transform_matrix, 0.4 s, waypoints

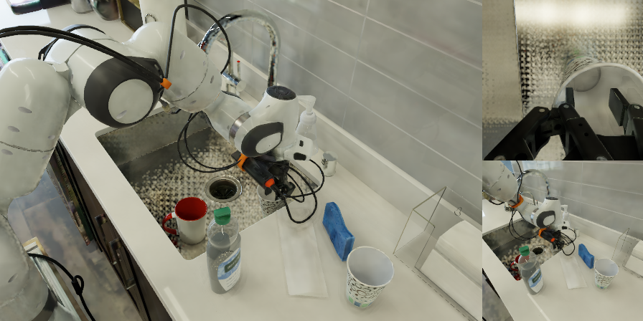R 645 -15 -74, 0 -1 -100, 6 100 -1, 42. Camera 79 -567 798, 46 57 -68, 78 -63 0
matrix: -0.998 0.060 -0.004 0.645 0.060 0.998 -0.010 -0.015 0.004 -0.011 -1.000 -0.074; gripper: 0.042

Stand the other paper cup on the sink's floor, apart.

matrix: -0.998 0.059 -0.010 0.646 0.060 0.998 -0.006 -0.014 0.010 -0.007 -1.000 -0.060
